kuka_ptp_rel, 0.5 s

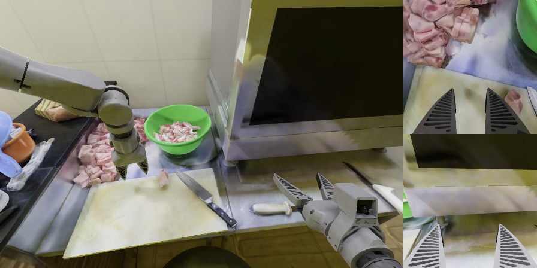R joints -128 3 8 -163 4 -16 5, 345 -263 195, 93 -1 -37, -1 -100 2, 119. L joints -78 52 155 -120 -171 5 55, 433 291 87, 8 15 -99, 40 -91 -10, 69. Base. Camera 59 27 625, 75 1 -66, 1 -100 0

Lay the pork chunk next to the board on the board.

L: PTP_REL {A1 -2.05, A2 5.24, A3 3.79, A4 7.47, A5 -1.03, A6 5.04, A7 0.00}
L: GRIP(68.8)
